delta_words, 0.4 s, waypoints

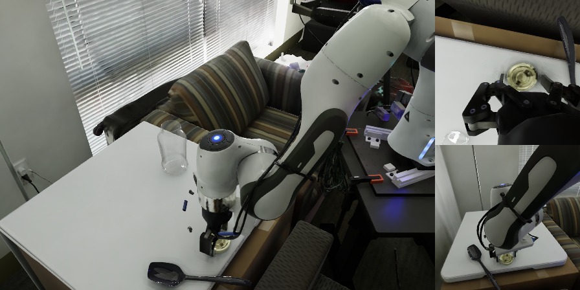R -1 753 518, 0 100 0, -41 0 -91, 83. Camera 760, 0 63 77, 100 0 0

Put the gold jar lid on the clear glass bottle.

R right 3 up 2 away 1 tipaway 0 open 1
